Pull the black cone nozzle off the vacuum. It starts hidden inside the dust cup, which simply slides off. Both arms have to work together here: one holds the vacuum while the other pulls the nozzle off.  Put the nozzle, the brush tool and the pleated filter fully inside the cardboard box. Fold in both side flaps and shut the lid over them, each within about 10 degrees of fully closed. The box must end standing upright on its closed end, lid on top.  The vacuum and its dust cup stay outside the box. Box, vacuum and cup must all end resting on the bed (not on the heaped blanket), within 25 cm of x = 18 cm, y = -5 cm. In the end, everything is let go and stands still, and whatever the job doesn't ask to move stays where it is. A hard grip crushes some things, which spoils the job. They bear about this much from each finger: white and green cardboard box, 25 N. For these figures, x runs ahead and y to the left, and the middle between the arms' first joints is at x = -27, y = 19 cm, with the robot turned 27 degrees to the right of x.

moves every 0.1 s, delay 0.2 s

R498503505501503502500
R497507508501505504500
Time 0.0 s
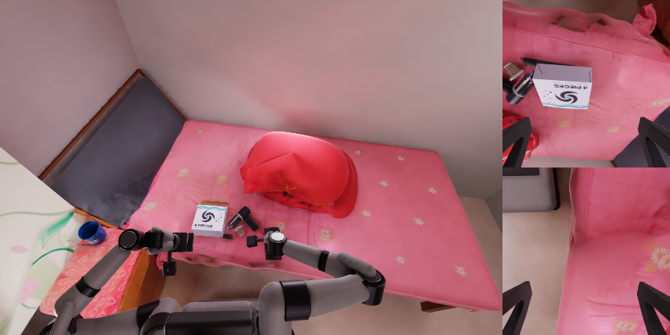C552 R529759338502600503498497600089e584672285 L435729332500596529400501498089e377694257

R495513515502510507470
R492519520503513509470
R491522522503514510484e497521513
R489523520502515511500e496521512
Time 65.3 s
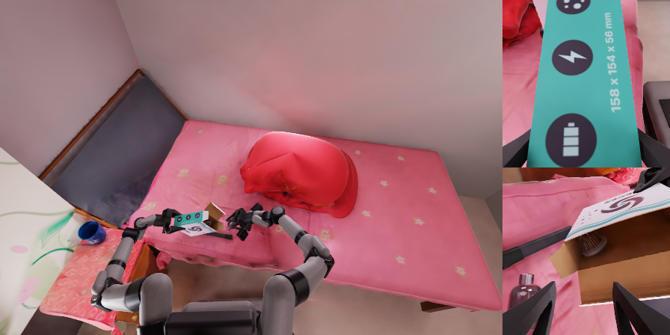C552 R480766370416554504451421537047e565704308 L426766371593537508505508400056e389715284

R512512495485512500500 L501497499501499495500
R511512495485512500495 L502495497502499490500
R510513495485512500495 L503495496502498486500
R508512494485512500494 L505496494502498484500e507513498
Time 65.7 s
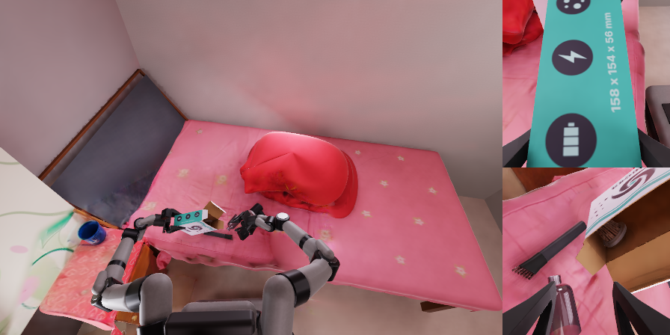C552 R485770369417555507460432561046e568703305 L426763372595530511508510401056e390716284

R507511495485512500500 L506495494502498484500e508514499
R504510495485512500500 L505494495502499484500
R503510496485512500500 L504493495503499483500
R500510495485511500500 L504494495503498484500
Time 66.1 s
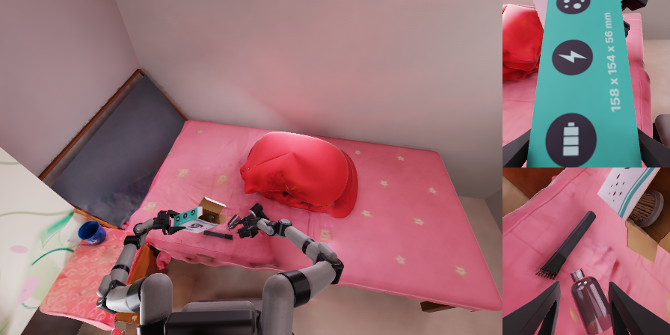C552 R488775368419557511473447580040e570703303 L427760371599507515514512402056e392721283

R499509496485511500500 L505495495502498485500
R496508496484512501500 L504497496502499489500
R495508497484512501500 L503498496502500492500
R494508496485511501500 L501499497501500496500
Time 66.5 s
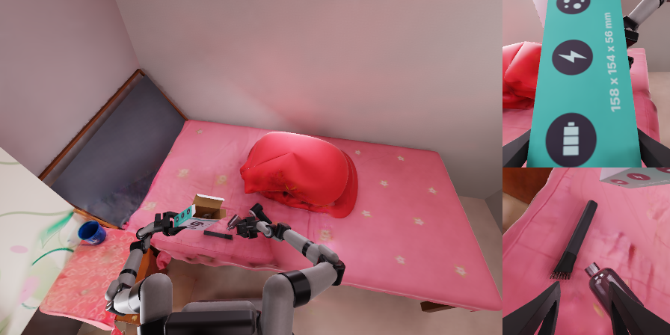C552 R488778368421560512489466593040e571702302 L429757370598487517519514403056e396727282

R493507496487510501500 L500501498
R493504496491506501500 L500502498
R493503498492505501500 L500502499
R493503498491506501500 L500502499
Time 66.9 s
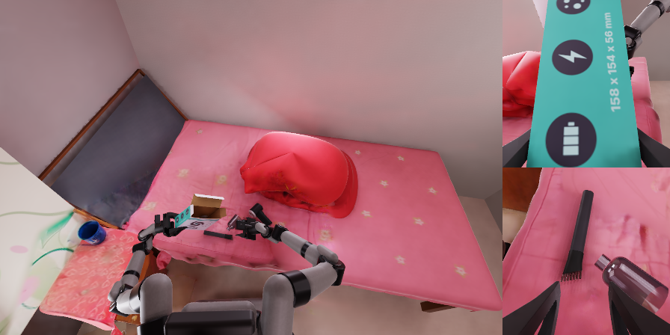C552 R487781367423563513503483598040e571703302 L429756369597483517520514403056e397729282

R492503498491507501500
R493502498494505501500
R494502498494504501500 L501501498
R495503498493505501500 Le498496503
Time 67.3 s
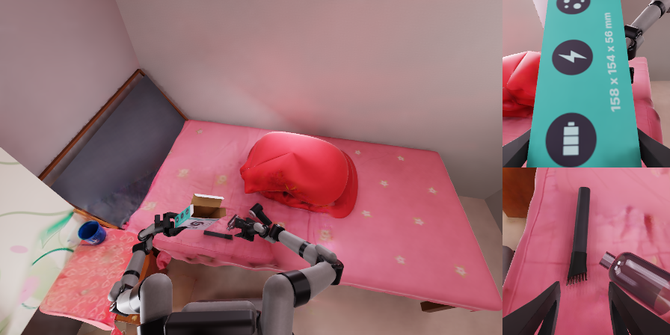C552 R486783367424564513512494599040e570703302 L429756369597483517520514403056e397729282

R495501498496503501500 Le498495503
R495499499
R496499499 L498496503
R497499499 L499498502
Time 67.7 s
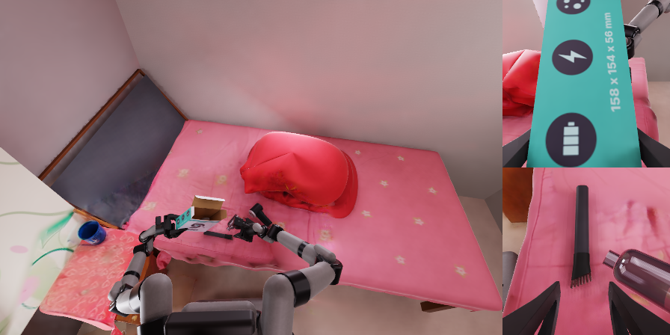C552 R485784367425565513516499599040e570704303 L429758368597483517520513403056e397728282

R497499499
R497499499
R498499500
hold
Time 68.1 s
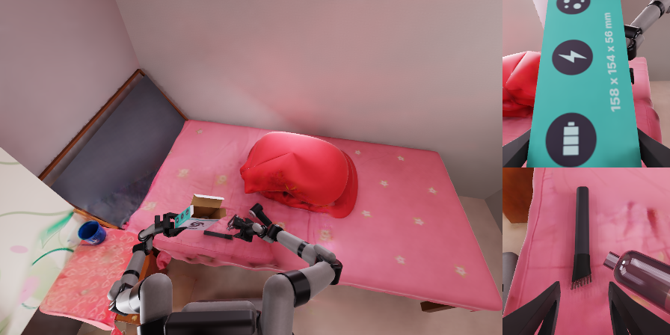C552 R485784366425564513516499599040e570704303 L429757369597483517520514403056e397728283

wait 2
R497504500
R495509500
R490519500
R489525501
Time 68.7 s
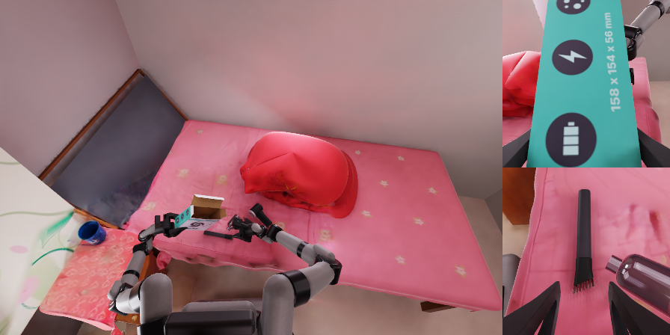C552 R483785366424564512516501599040e568706303 L429757369597483517520514403056e397728283

R487524501
R486521502
R490517504
R491514503
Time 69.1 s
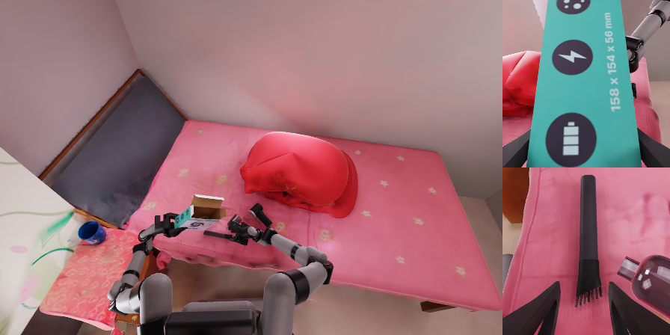C552 R479795366425565512516501599040e563712304 L429757369597483517520514403056e397728283

R494510503
R496507502
R498505502
R499503502
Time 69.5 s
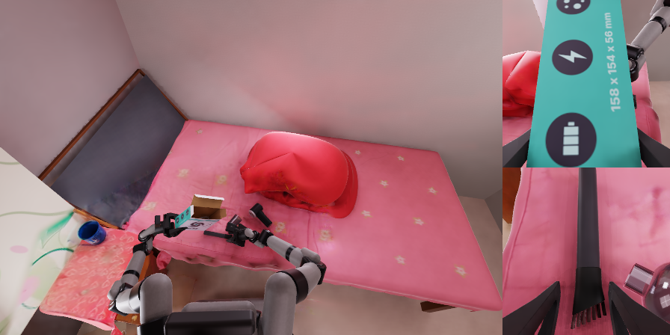C552 R475800366424564512516501599040e560716305 L429757369597483517520514403056e397728283

R500501502501499499495
R501500502501499499495
R502500502500499499491
R502501501500500500491
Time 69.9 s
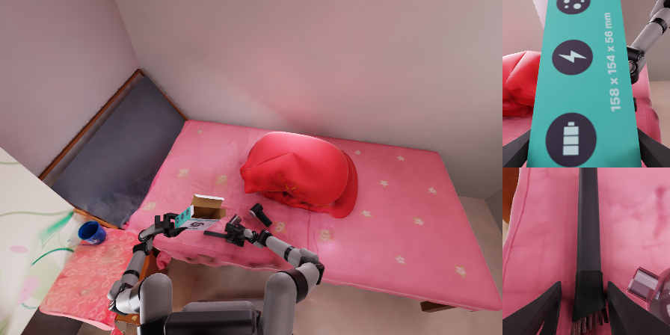C552 R475800366424564512516501599036e559717305 L429757369597483517520514403056e397728283

R502501501500500500491
R502500501500500500491
R502500501501500500491
R501500500500500500495
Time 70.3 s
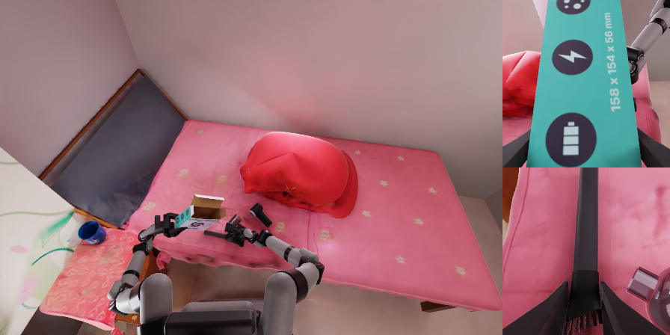C552 R475801366425565512516501599026e559717305 L429757369597483517520514403056e397728283

R500500501500500500495
R500497501500500500495
R501493500500500500505
R508487490
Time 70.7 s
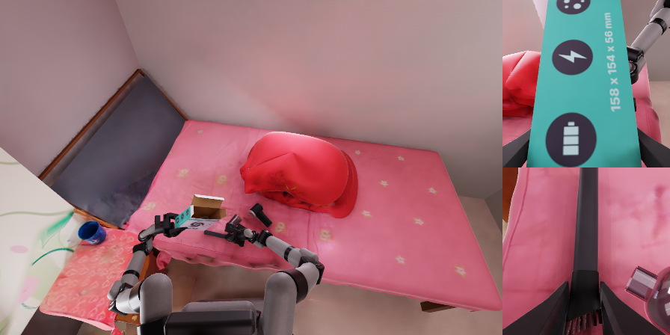C552 R475801366425565512516500599026e560717305 L429757369597483517520514403056e397728283

R516483482
R525487477
R528489476
R520491483
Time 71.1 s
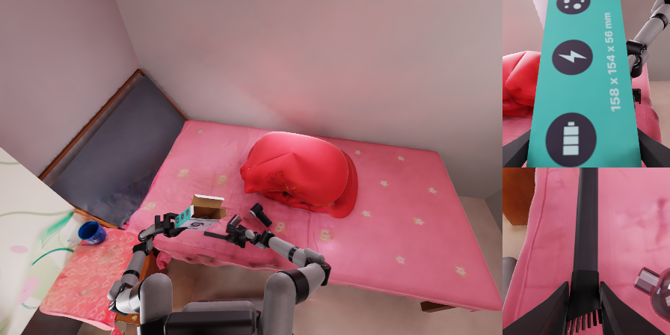C552 R479794360424564511515500599026e565712302 L429757369597483517520514403056e397728283

R515481491501498497500
R513470494502496496500
R509468497502496496500
R511471502502496494500
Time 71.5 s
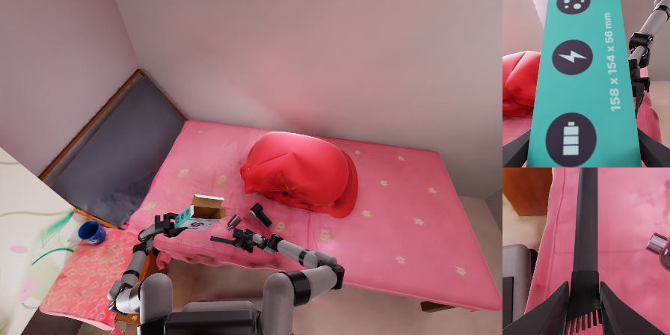C552 R486787355425566510512499599026e573703299 L429757369597483517520514403056e397728283

R508470504501494493500
R503464506501493494500
R501476506502496497500
R503478505502496496500
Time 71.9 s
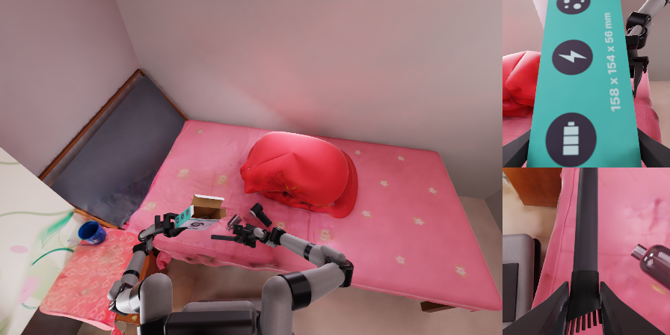C552 R489775357431572506504496600026e575693299 L429757369597483517520514403056e397728283

R504473504501495494500
R504464507502494493500
R501475508503496496500
R502477506502496496500
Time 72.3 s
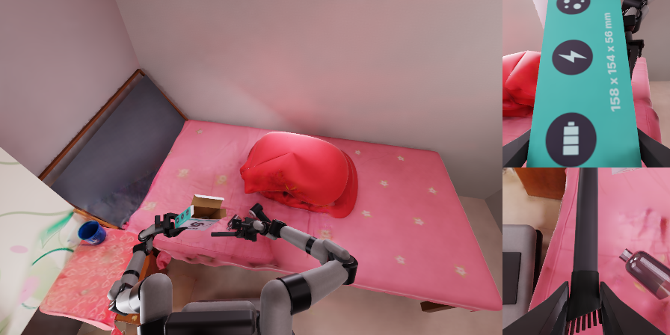C552 R490764359436577503496493600026e575685300 L429757369597483517520514403056e397728283

R504474503500494494500 Le499496503
R504465507502493493500 Le499496503
R502474508503496496500
R502477506502496496500 L499498500501499498500
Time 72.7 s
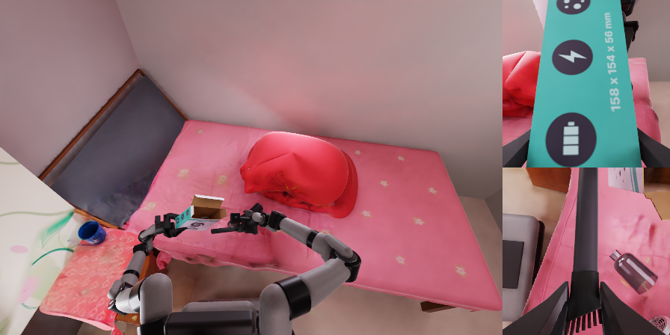C552 R491753362441581500488491599026e575678300 L430757369597483517519513403056e397727283

R504474504501495494500 L500499499500498496500
R504466507503494493500 L500499499501497495500
R501474507503496496500 L501501498500498497500
R501477505502496496500 L501500499501497494500
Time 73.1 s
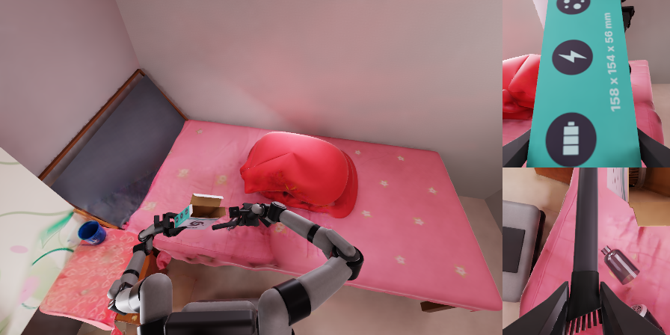C552 R493741365447585500480488597026e574671300 L429756369596479519522514404056e397728283

R503474505501494494500 L501497500502495490500
R504467508502493493500 L501498499502493488500
R501474508503496496500 L502502497500496493500
R499478507502496496500 L502501498500497496500
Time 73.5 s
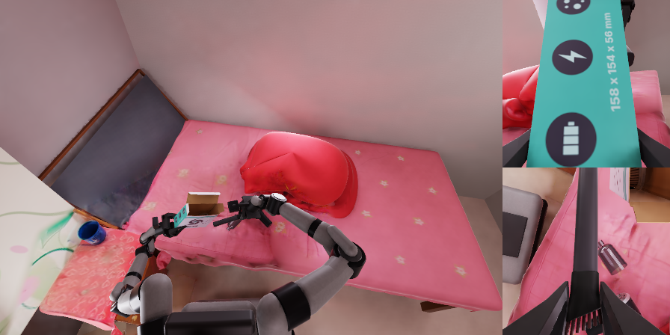C552 R494732367454588497473489596026e573667300 L428754369592469524529514406056e398730281

R499475509501495494500e494495506 L500499501501497495500
R499469514502494494500e492494508 L500498500501497495500
R493475520503495497500 L501500500501498497500
R490490522501497498500 L501503498
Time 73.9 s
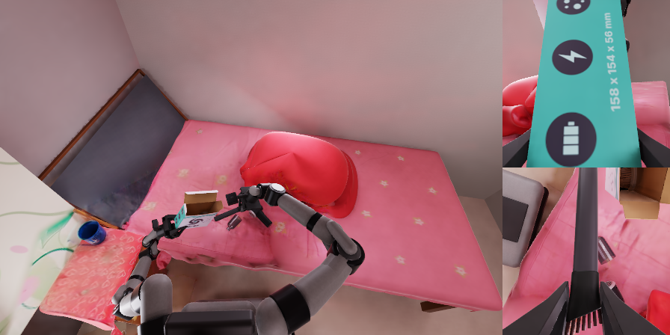C552 R494721372460592497466488593026e570663303 L428754369589463527534514407056e400733280

R488497518
R488498513
R491497512501499499500
R494499506
